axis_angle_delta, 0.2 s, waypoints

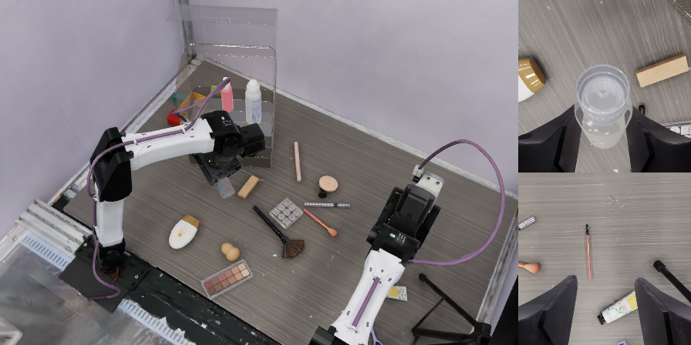R 372 -309 227, 77 -1 -64, -1 -100 1, 51. L 304 156 143, 20 42 -89, 92 -40 2, 37. Camera -231 -288 1215, 47 28 -84, 51 -86 0

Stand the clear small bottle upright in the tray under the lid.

right position: 0.0 0.0 0.0; gripper: 5.2
left position: 0.5 2.0 3.2; rotation: 0.84 -0.36 -0.40 16.6; gripper: 1.8
